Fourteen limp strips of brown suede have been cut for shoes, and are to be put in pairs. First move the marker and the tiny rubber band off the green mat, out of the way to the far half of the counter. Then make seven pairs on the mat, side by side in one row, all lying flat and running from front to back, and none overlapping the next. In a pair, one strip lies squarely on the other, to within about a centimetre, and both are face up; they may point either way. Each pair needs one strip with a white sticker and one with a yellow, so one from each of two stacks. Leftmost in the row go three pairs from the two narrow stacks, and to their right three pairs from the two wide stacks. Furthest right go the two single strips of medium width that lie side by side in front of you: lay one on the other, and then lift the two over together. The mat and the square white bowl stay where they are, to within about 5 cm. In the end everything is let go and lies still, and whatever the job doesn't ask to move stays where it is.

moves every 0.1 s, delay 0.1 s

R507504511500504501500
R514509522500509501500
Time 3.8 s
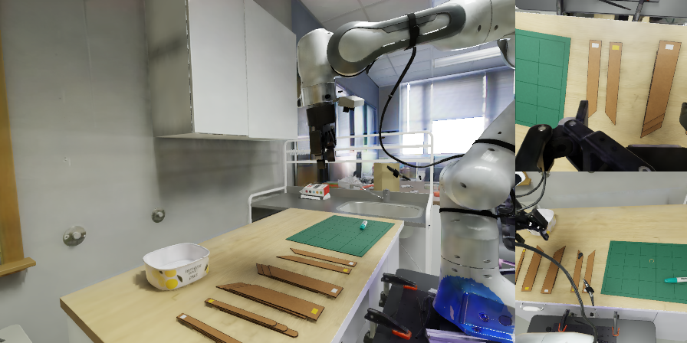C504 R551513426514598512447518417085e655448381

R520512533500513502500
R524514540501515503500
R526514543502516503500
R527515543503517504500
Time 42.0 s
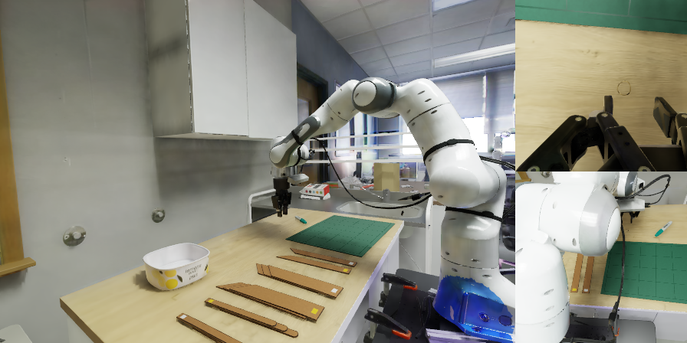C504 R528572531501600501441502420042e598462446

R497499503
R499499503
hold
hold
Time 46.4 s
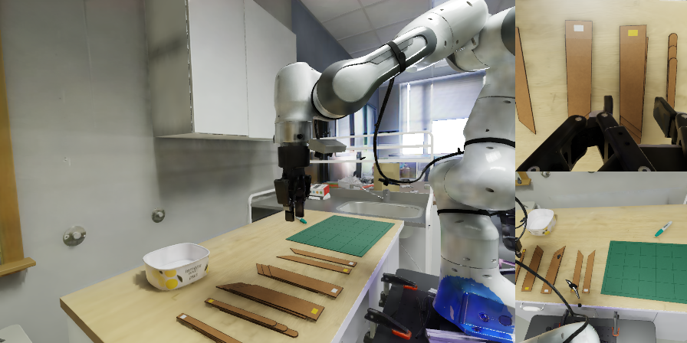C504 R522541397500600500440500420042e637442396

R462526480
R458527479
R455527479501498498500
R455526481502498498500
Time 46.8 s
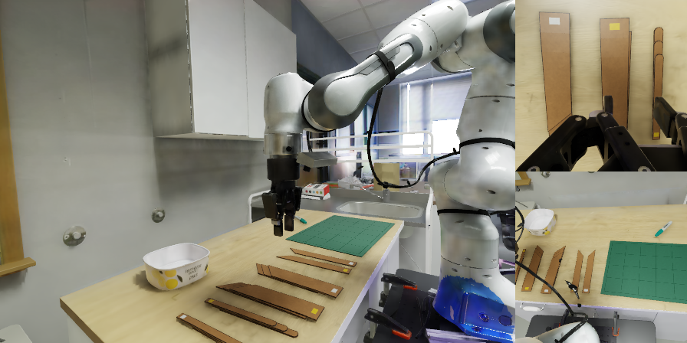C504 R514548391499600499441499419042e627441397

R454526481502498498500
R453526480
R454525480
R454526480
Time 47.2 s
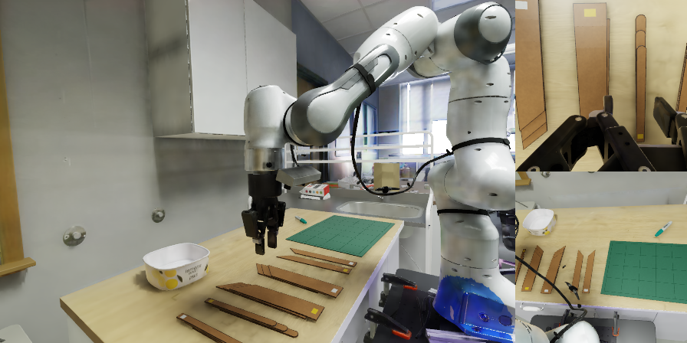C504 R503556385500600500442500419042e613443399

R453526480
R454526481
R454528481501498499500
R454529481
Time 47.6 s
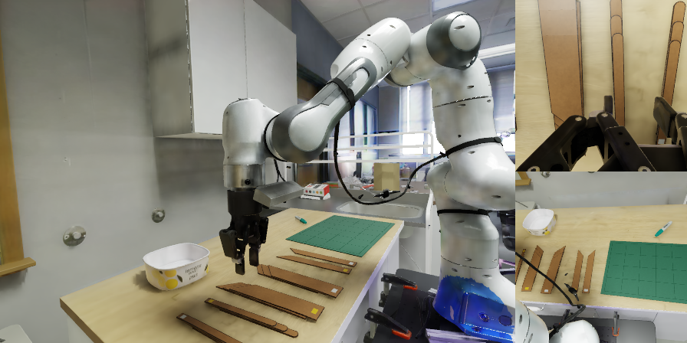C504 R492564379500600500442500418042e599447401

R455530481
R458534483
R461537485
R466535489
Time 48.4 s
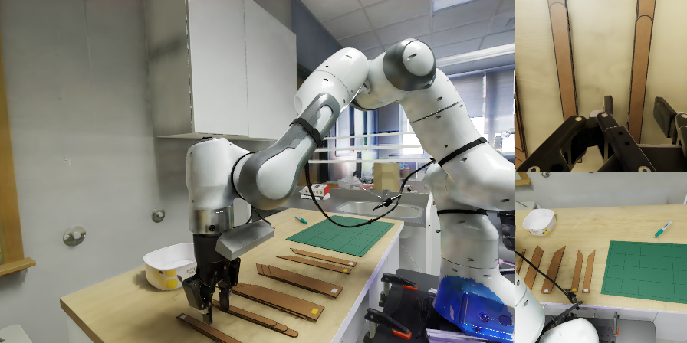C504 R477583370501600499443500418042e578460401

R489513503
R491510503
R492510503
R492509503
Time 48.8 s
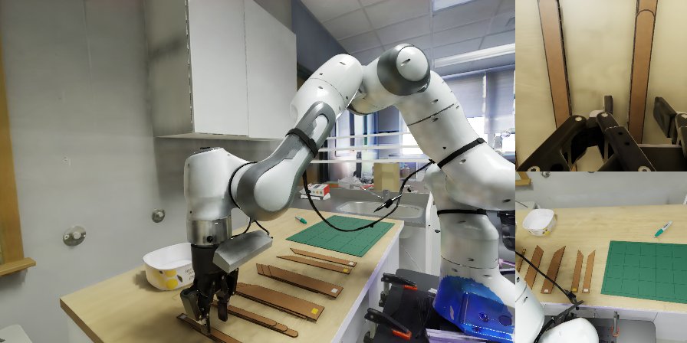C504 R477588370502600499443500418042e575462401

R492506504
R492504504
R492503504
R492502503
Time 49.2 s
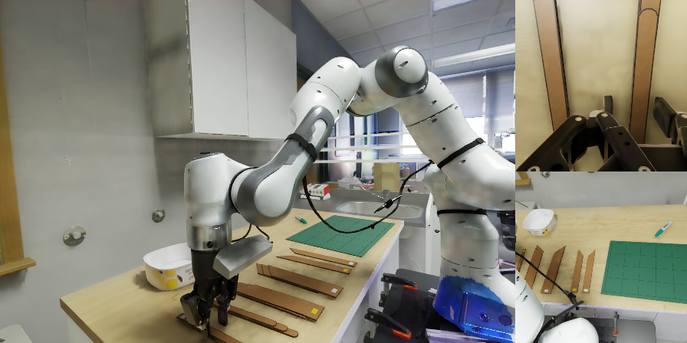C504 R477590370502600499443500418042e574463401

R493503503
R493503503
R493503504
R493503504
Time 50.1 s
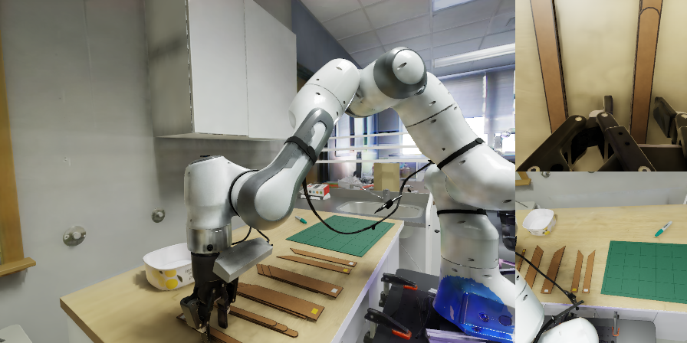C504 R476591370501600499443500418042e573464401

R494502503
R495502502
R497502501
R499502500
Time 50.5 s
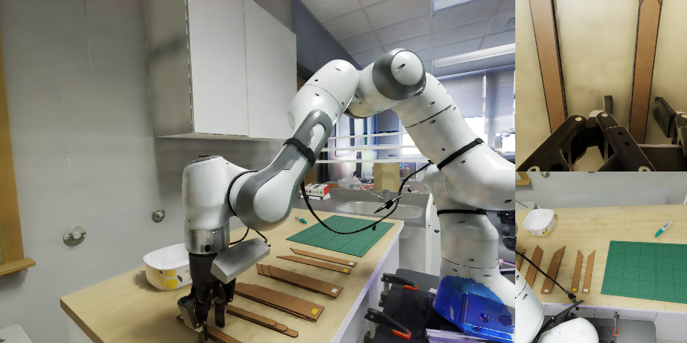C504 R475591371500600501443501418042e573465401

R501502500
R501502500
R502502500
R502502500
R502502500
R502502500
R502502500
R502502500
R501497500
R500492500
R500492500
R500492500
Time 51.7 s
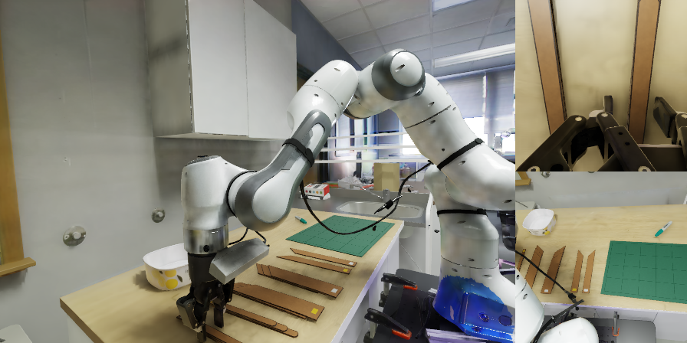C504 R474591371500600501443501418042e572465401

R500492500
R500492500
R500492500
R500492500
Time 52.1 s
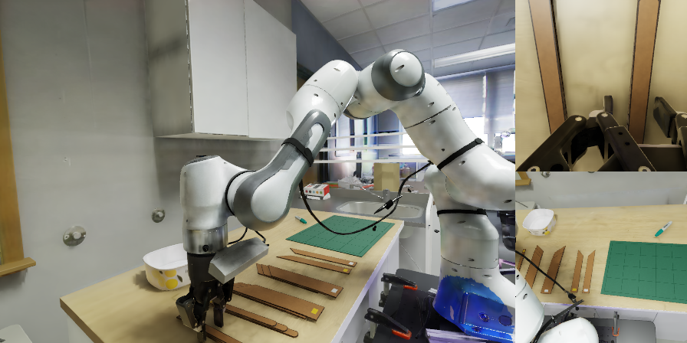C504 R474591371501600501443501418042e572465401

R501493499
R502495499
R503496499
R503497499
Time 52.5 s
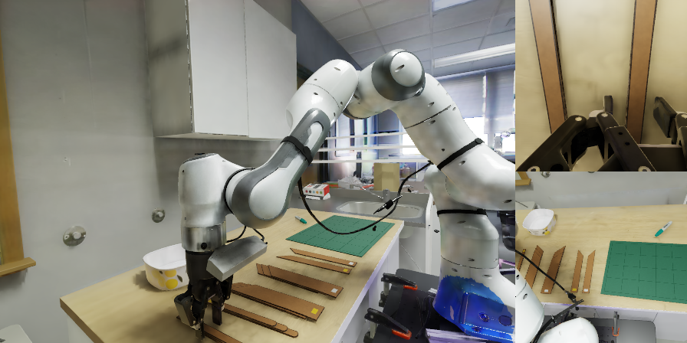C504 R473590371501600501443501418042e572465401

R503497499
R503498499
R503499500
R503500500
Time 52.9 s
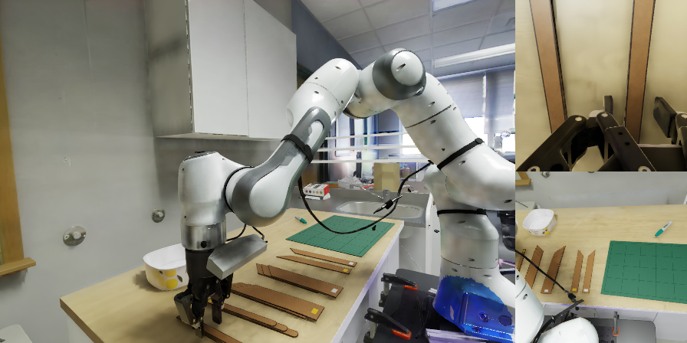C504 R473589371501600501443501418042e573465401

R503501501
R503501501
R502501501
hold
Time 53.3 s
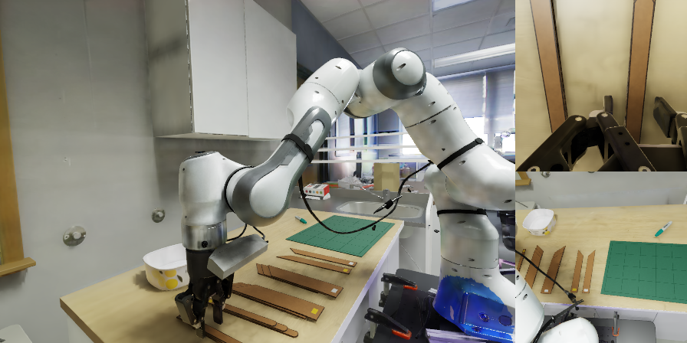C504 R474589371501600501443501418042e573464401

hold
hold
R499500501500500501460
R499500501500500501460
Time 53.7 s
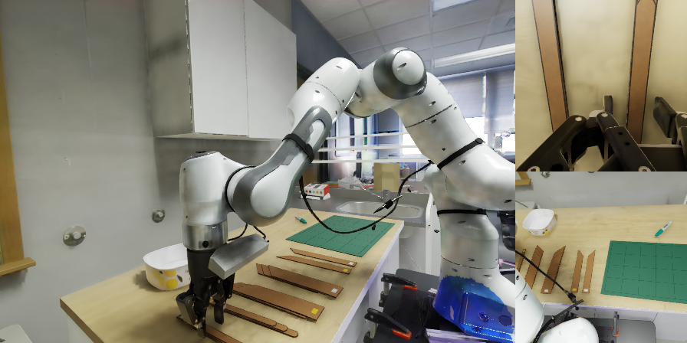C504 R474589371501600501443502418040e573464401

R499500501500500501461
R498500501500500501471
R498501501500500501480
R498501501500500501484
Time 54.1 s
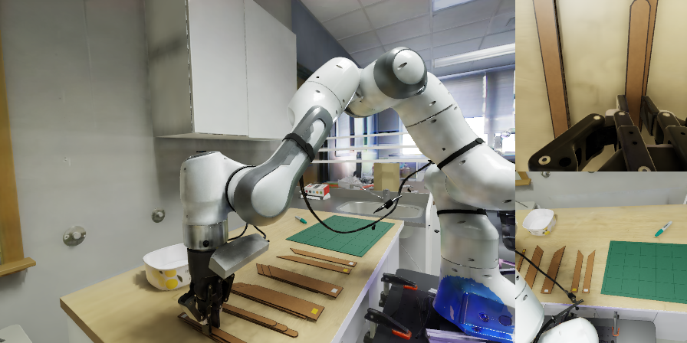C504 R475589371501600501443501418016e573464401

R499501500500500501484
R499501500500500500484
hold
hold
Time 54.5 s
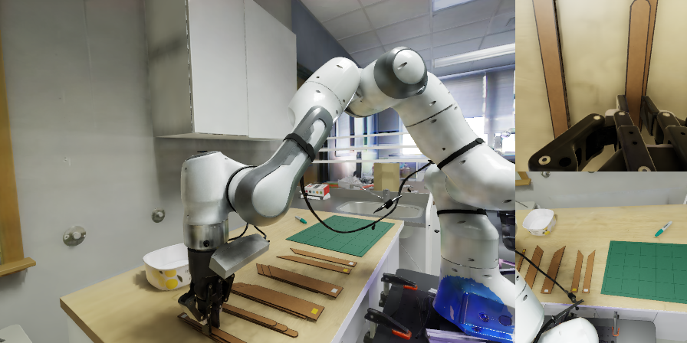C504 R474589371501600501443501418016e574464401

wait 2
R500480501
R501460501
R511450504
R522447506
R531458506
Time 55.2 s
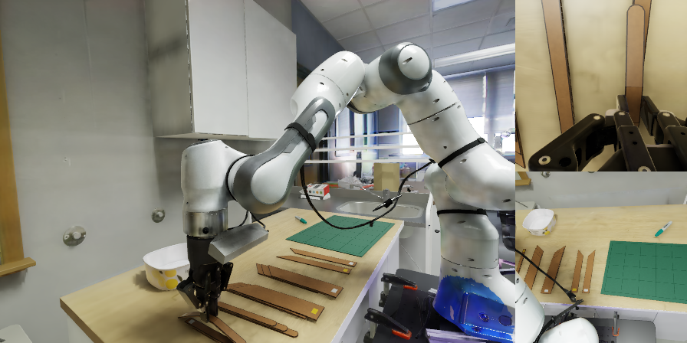C504 R474581372499600501443500418016e577461401

R535472507
R534483506
R530489505
R525491503
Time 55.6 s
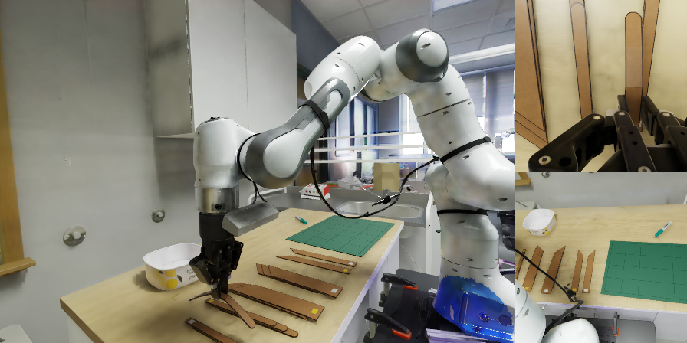C504 R480573374499600501443500418016e585455401

R521492502
R518492501
R516492501
R515492500
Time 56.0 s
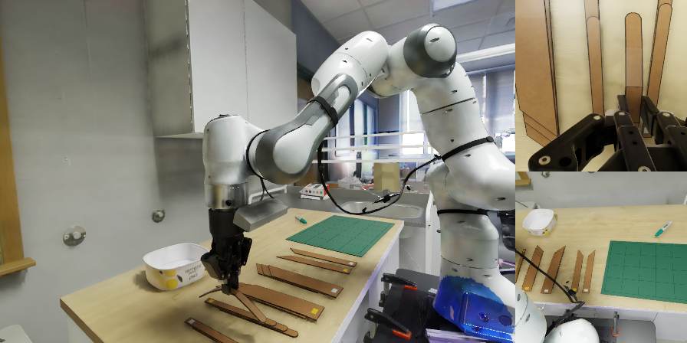C504 R485571375500600502443501418016e589452401

R514492500
R511493499
R508494498
R506495498
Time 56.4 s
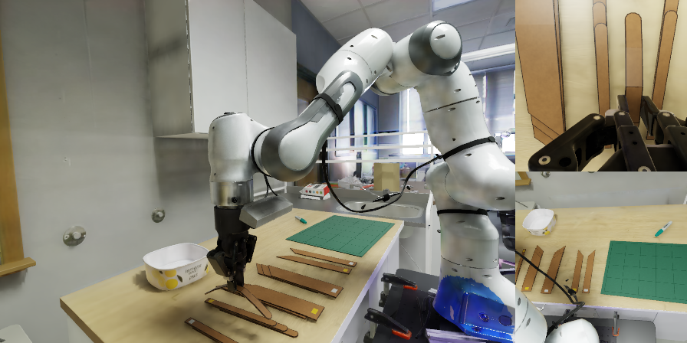C504 R488570376500600502443502418016e591451401

R504496497
R503497498
R502498499
R502499500
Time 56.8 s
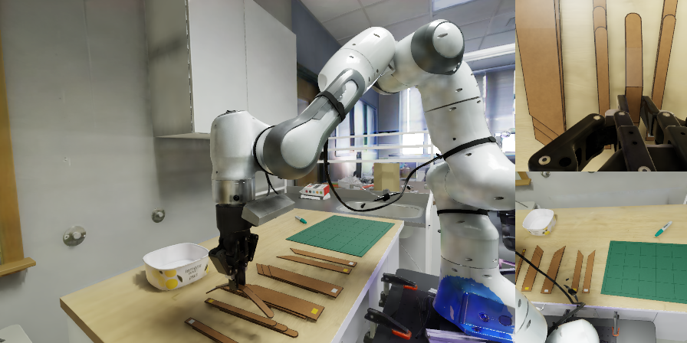C504 R488569376500600501443501418016e592450401

hold
hold
R508500511
R515500522
R522500533500501500490
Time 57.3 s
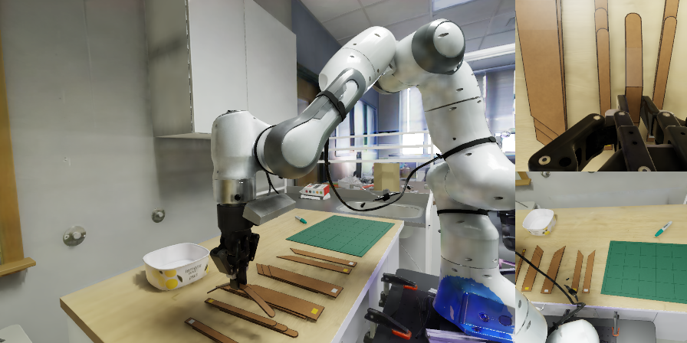C504 R490569377501600501443501418016e593450401

R526499540
R528498542500502502490
R527498543500502503490
R527499541500502503490
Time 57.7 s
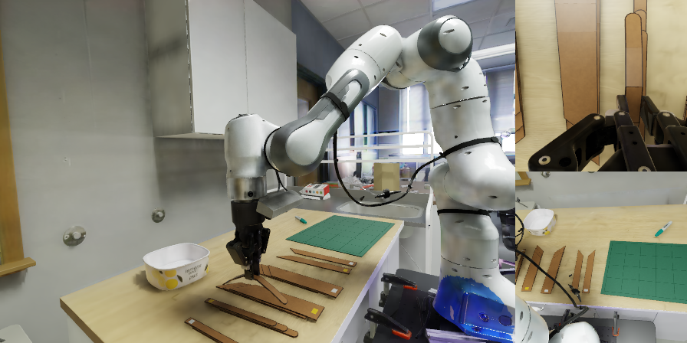C504 R497570388503600500442502418016e599447402

R526499541501502503490
R526499541501502503490
R525499540501502503490
R524498540500501503490
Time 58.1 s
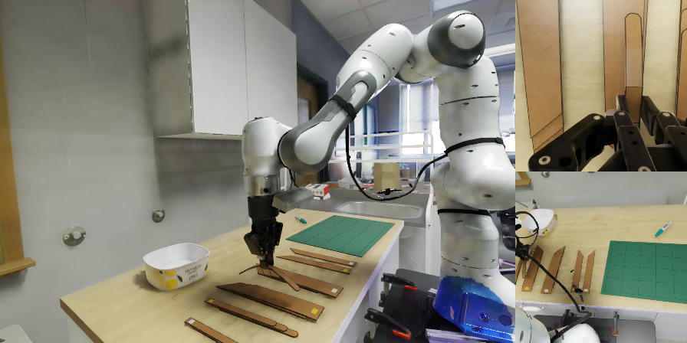C504 R506570400503600501441502420016e607444403

R524498541500501503490
R523498540500501503490
R523498541500502503490
R523499540501502503490
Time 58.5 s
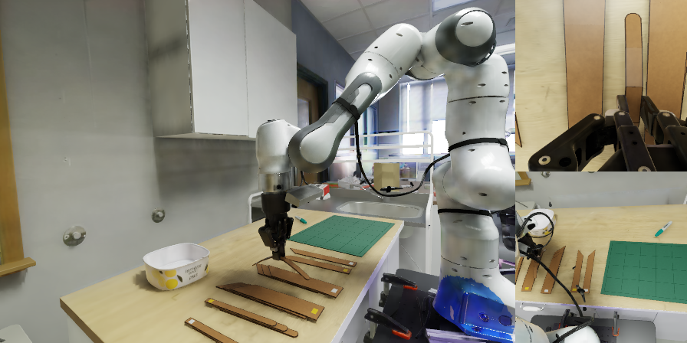C504 R514570412503600500439502420016e614443403

R523499540501502503490
R523499540501501503490
R522498541501501503490
R522498541500501504490
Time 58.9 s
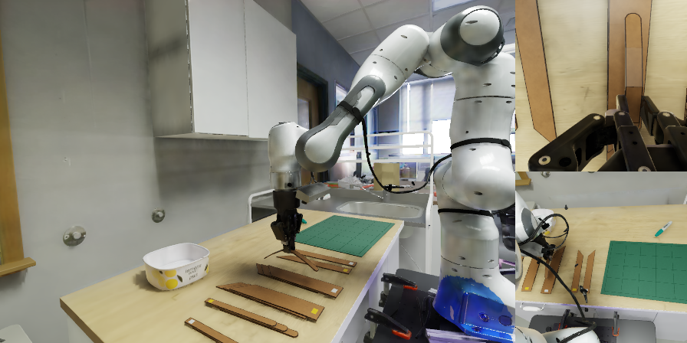C504 R523570424504600500438502422016e619442403

R521498542501501504490
R522498542501501503490
R521498541501501503490
R521498542501501503490
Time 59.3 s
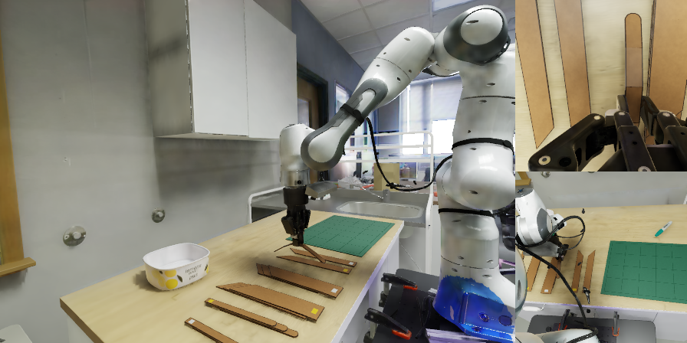C504 R531570436503600499436501423016e624441403

R521498543502501503490
R521498543502501502490
R522499544502500502490
R522499546503499502490
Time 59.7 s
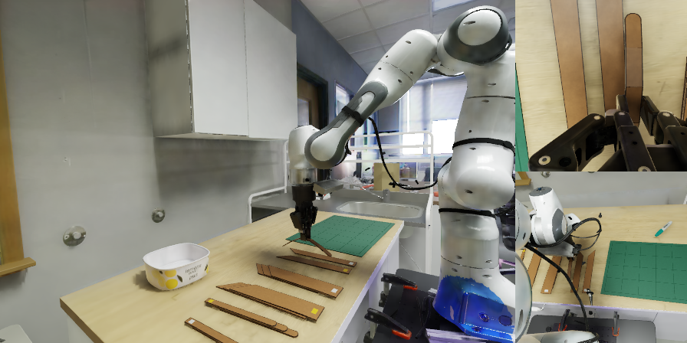C504 R539570447502600498435500424016e627441404

R523499546503499502490
R523499547503499502490
R523499547503499501490
R523499547503499501490
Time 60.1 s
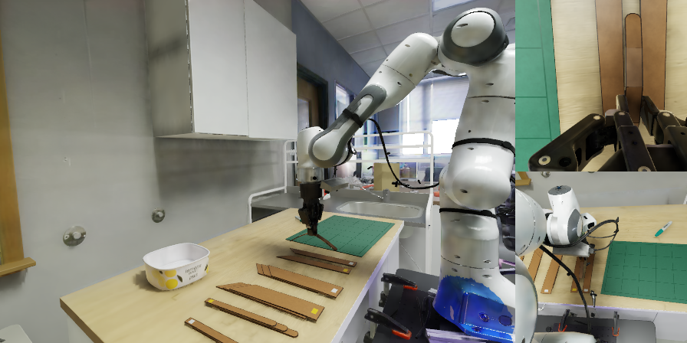C504 R547570459501600498434499424016e629441405

R523499548504499501490
R522499549504499501490
R521499549504499501490
R521502550503499500490
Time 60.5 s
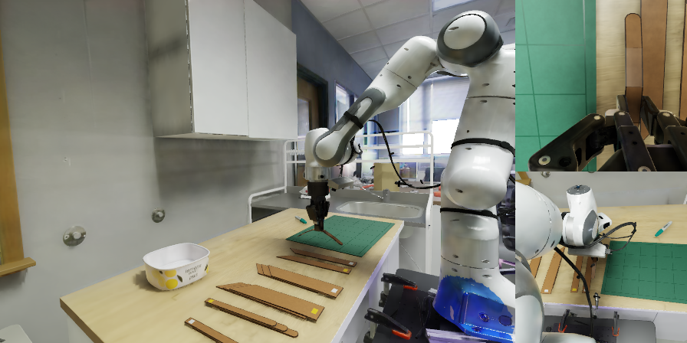C504 R555570470500600498434499425016e630441406

R520506551503498500490
R515518546503498499490
R509528540503499499490
R503527531503499498490
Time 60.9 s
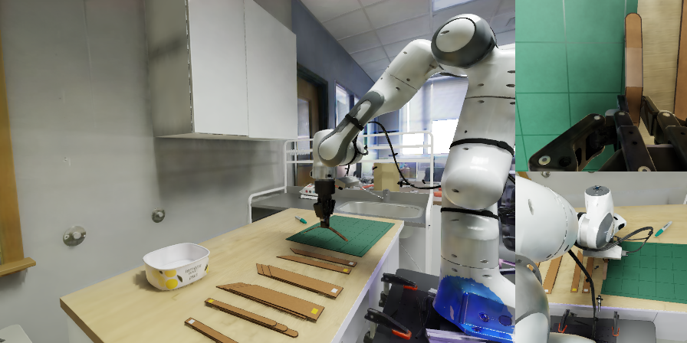C504 R563572480499600498435498424016e630441408

R498529524503499498490
R495527519503499499490
R494525517
R494519515
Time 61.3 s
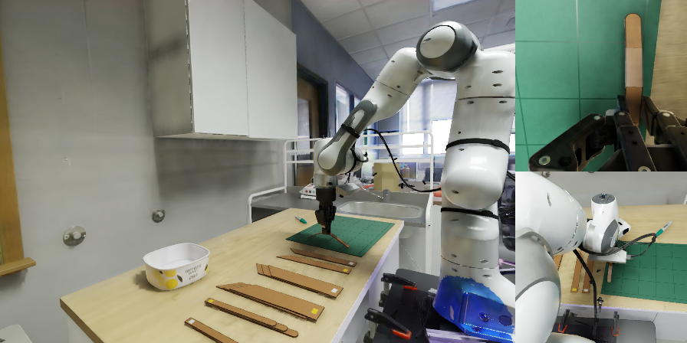C504 R564579483500600499435499424016e625442413

R494517514
R494515513
R494514513
R494515512
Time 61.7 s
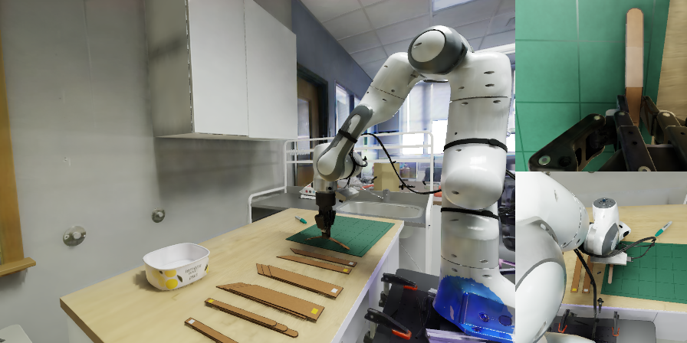C504 R564583484500600499435499424016e622443415

R495512512
R495513511
R495513511
R494511511
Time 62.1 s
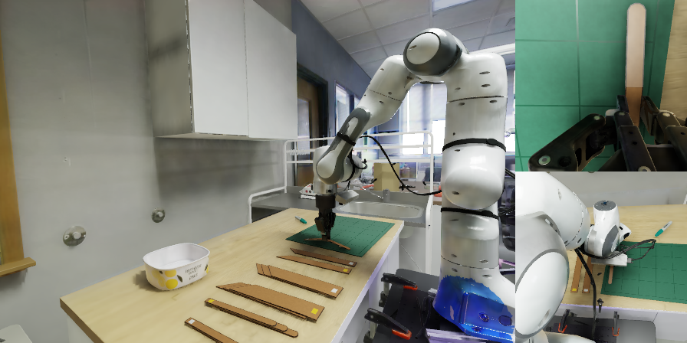C504 R564585484500600499435499424016e620443417

R495509511
R495507511
R494506511
R494505511
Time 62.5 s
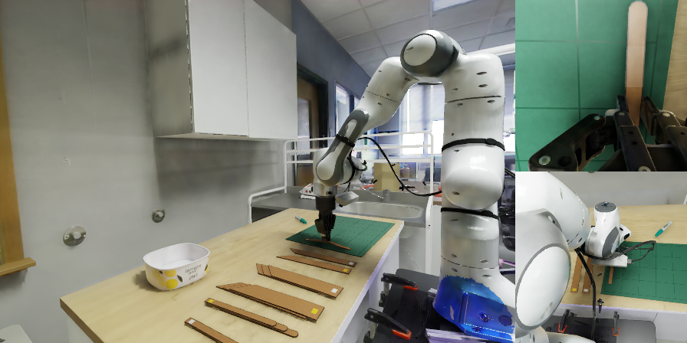C504 R564587484500600499435499424016e619443418

R494505511
R495504509
R496503507
R496502505
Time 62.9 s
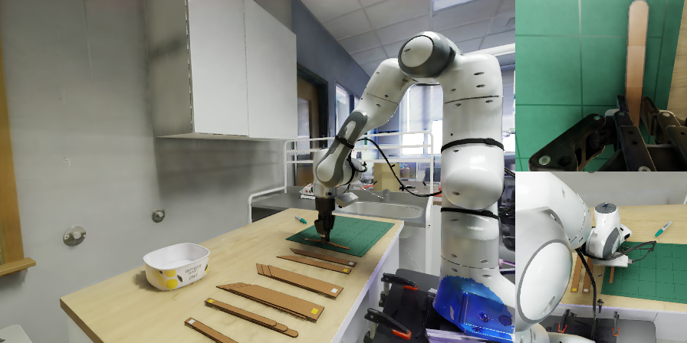C504 R564588486500600500435500424016e618444418

R497500503
R498499501
hold
hold
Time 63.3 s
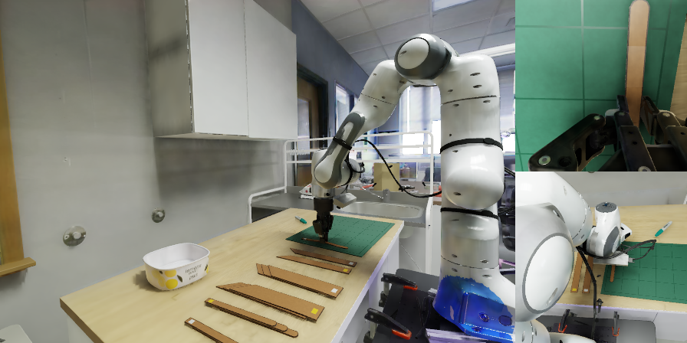C504 R563588487500600501435501424016e616444420

R501499498
R501499498
R501499498
R501499498
R501499498
R501499498
R501499498
R501499498499500500523
R501499498499500500523
R501499498499500500523
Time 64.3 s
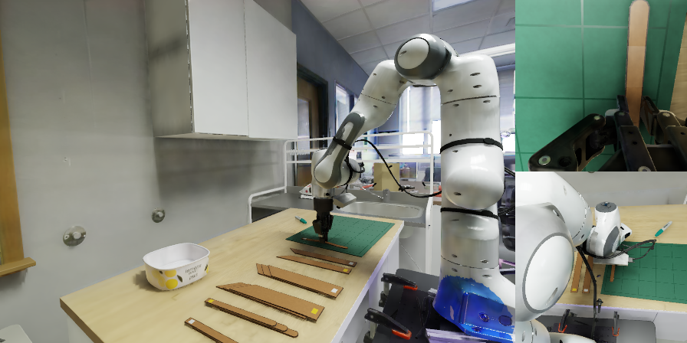C504 R563588487500600501435501424020e616444420

R501499498499500499515
R501499498500500500506
hold
hold
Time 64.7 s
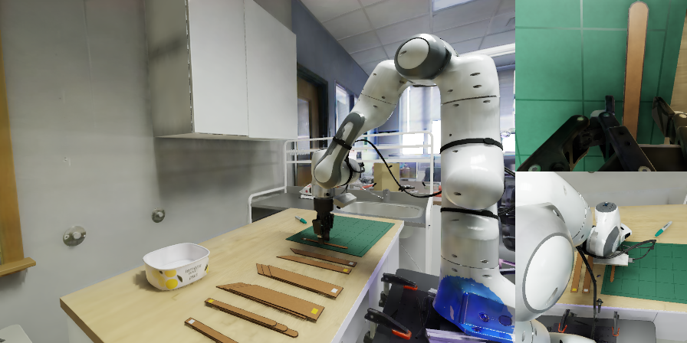C504 R563588487500600501435501424039e616444419

hold
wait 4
R501487499
R500473500
R495463493
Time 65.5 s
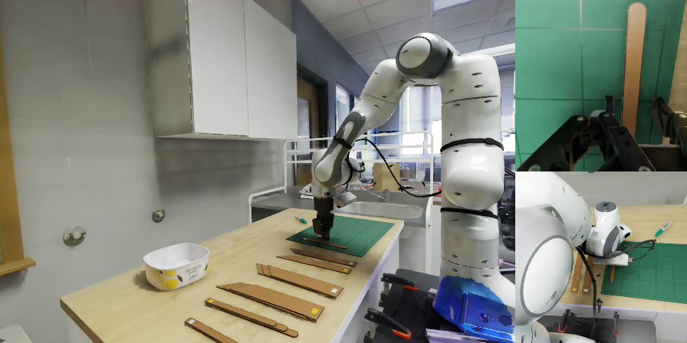C504 R563587486500600500435500424039e618444418

R490457488
R482464478
R477473471
R473485465
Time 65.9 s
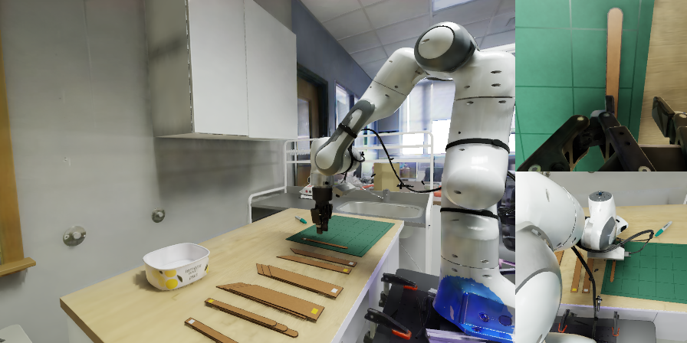C504 R560576482499600500436499423039e624442412

R473495462501499498500
R474500462
R474501462501499498500
R474501463501499498500
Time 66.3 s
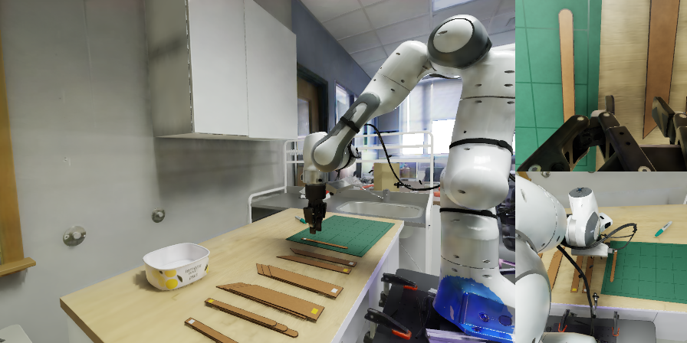C504 R551574470499600500437500422039e626441409

R473500463501499499500
R473500463500499499500
R472500462500499499500
R472500462500499499500
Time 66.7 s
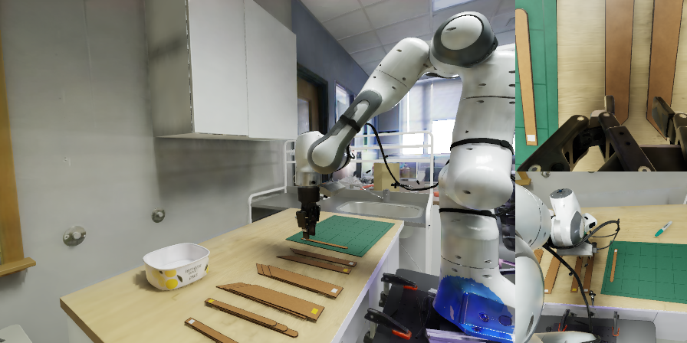C504 R543574459500600501440501420039e625441407

R470500461500499500500
R469500461
R468501462499499500500
R465501463
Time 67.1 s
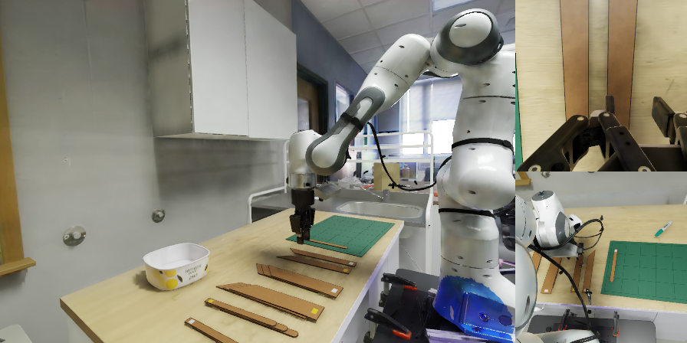C504 R536573447500600501442501419039e624441405

R464501463499499499500
R463503464
R462505463499499499500
R461506462
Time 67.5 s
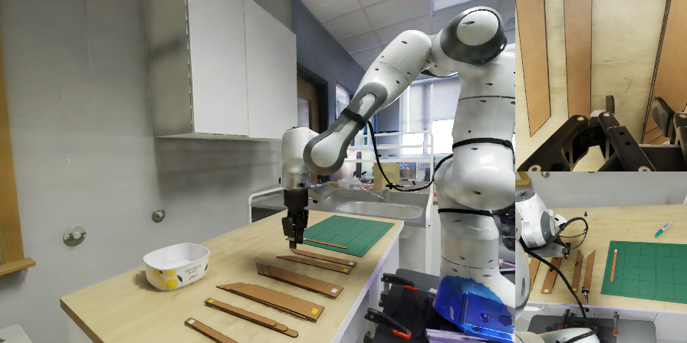C504 R528572435499600502444501417039e622441404

R461507462498499498500
R460507461
R460507460498499498500
R460507460
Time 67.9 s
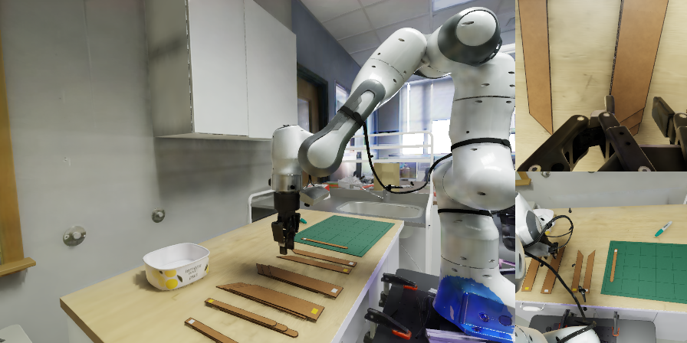C504 R519572424499600502447501415039e617442404

R460507460499499498500
R461507460
R461507461499499498500
R461508462
